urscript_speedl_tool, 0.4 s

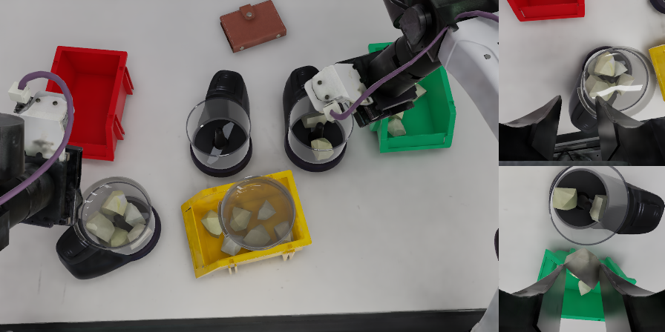R 166 714 375, -42 91 -2, -43 -18 89, 39. L -252 696 229, 10 81 57, 98 0 -17, 40. Camera 868, 0 93 36, 100 0 0

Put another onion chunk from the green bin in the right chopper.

speedl(in_tool([0.074, 0.011, 0.102, 0.06, 0.25, -0.21]), a=5) # right
rq_move(153) # right
speedl(in_tool([0.000, 0.000, 0.000, 0.00, 0.00, 0.00]), a=5) # left
rq_move(136) # left
